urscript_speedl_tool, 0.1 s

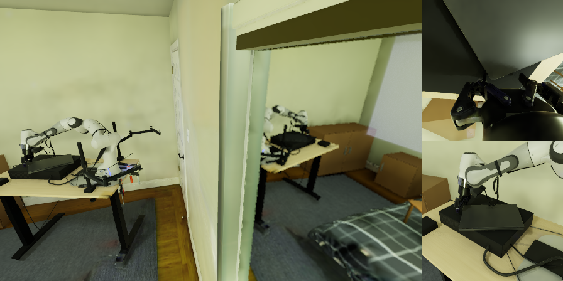R -1745 910 1677, -18 97 -16, 26 -11 -96, 84. Camera 999, 0 37 93, 100 0 0

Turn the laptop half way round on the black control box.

speedl(in_tool([0.011, 0.059, 0.006, -0.03, 0.05, -0.05]), a=5)
rq_move(0)
